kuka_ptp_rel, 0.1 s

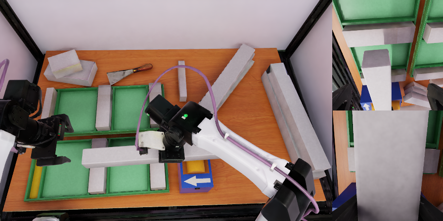R joints 49 103 93 -71 -9 -45, 222 -8 162, -2 23 -97, 100 7 0, 49. L joints 1 76 82 -90 16 -92, 217 264 231, 10 -28 -96, 99 5 9, 80. Camera -6 1 870, 47 -2 -88, 0 -100 2

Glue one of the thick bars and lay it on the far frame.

R: PTP_REL {A1 0.98, A2 1.23, A3 1.18, A4 1.27, A5 -0.57, A6 1.18}
R: GRIP(42.8)
L: PTP_REL {A1 -1.33, A2 0.43, A3 -0.23, A4 0.35, A5 -0.16, A6 -1.36}
